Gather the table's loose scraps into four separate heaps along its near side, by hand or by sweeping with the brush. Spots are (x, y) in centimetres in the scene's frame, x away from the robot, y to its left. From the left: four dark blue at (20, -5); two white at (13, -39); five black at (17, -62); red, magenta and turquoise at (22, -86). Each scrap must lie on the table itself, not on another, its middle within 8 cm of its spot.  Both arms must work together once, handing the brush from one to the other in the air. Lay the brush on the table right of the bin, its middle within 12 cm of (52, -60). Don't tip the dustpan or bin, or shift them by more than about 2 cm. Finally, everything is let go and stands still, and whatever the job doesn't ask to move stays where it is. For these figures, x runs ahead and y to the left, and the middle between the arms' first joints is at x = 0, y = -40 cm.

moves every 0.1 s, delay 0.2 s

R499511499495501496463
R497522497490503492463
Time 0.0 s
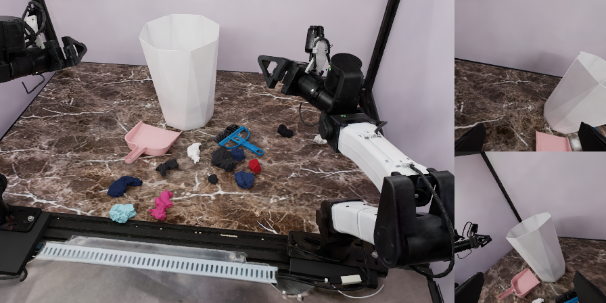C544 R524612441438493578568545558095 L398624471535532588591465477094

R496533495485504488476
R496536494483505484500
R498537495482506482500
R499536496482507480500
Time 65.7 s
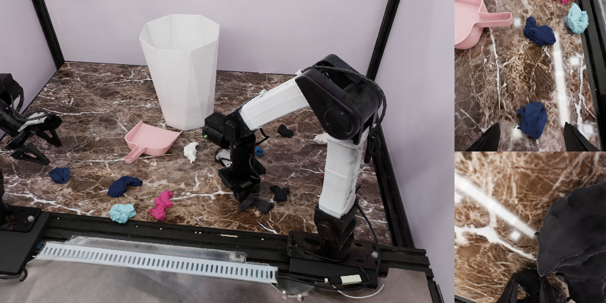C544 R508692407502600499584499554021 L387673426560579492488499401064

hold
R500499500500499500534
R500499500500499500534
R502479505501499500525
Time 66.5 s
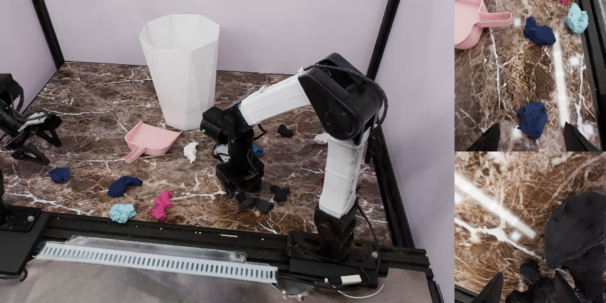C544 R506687409500600500584500555054 L387673426560579492488499401064

R541482536500494498500
R535491529500492498500
R531494530500491499500
R529498533501491500500
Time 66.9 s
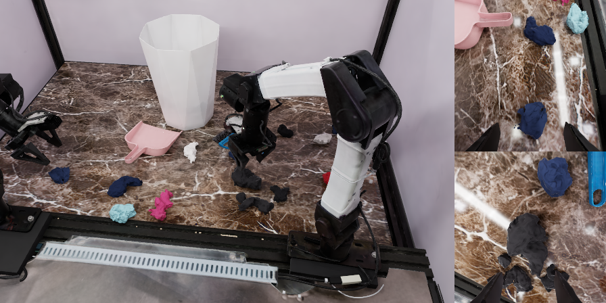C544 R514676422496600505584501554054 L387673426560579492488499401064

R527501533501492500500
R527503534501492500500
R526503536501492501500
R524502536502492502500
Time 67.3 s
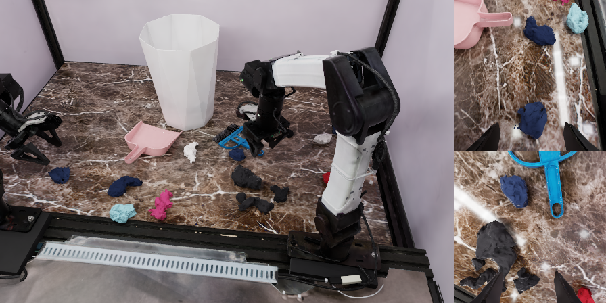C544 R523675433496600507582499558054 L387673426560579492488499401064

R525503538502493502500
R524502539503493503500
R523502539503493503500
R523502539503493503500
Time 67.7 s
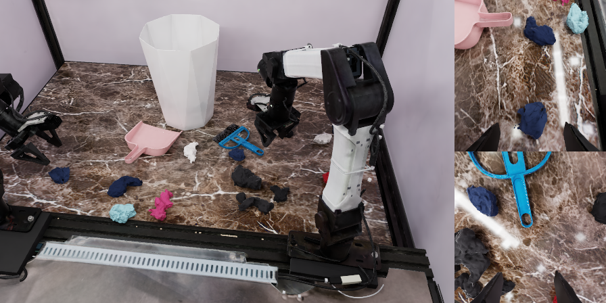C544 R531675443495600507579500561054 L387673426560579492488499401064

R522502535503493503500
R519502532503494503500
R517502526502494503500
R511502517502495502500
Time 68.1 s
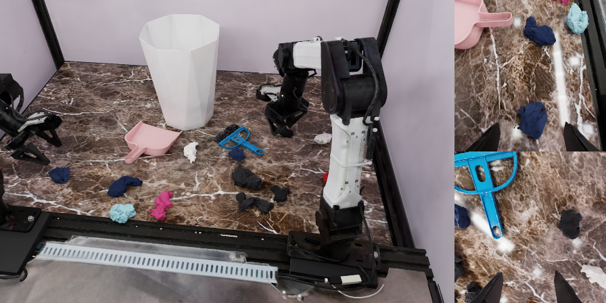C544 R537675455492599509577500564054 L387673426560579492488499401064

R509502514501496502500
R509502511501497502500
R510502513
R511503511
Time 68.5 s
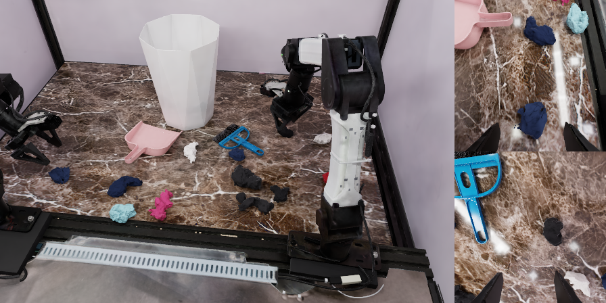C544 R540676461491599511575499567054 L387673426560579492488499401064

R510503510
R508503509500498501500
R508502508
R509503506
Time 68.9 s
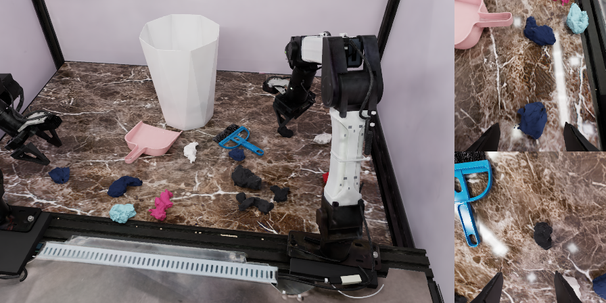C544 R542676464490599512574499567054 L387673426560579492488499401064

R508503504
R506503501
R505503499
R504502499
